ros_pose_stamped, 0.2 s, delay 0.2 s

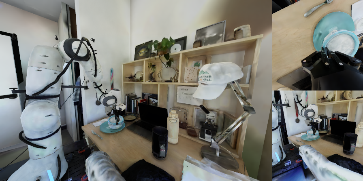R 456 163 89, 8 17 -98, 28 94 18, 13. Camera 89 -570 505, 64 76 -12, 77 -64 0
pose: {position: {x: 0.4564, y: 0.1625, z: 0.0895}, orientation: {x: 0.143, y: 0.985, z: 0.089, w: 0.029}}
gripper: {position: 0.0126}

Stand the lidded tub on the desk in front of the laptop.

pose: {position: {x: 0.4530, y: 0.1572, z: 0.1258}, orientation: {x: 0.144, y: 0.986, z: 0.086, w: 0.027}}
gripper: {position: 0.0000}
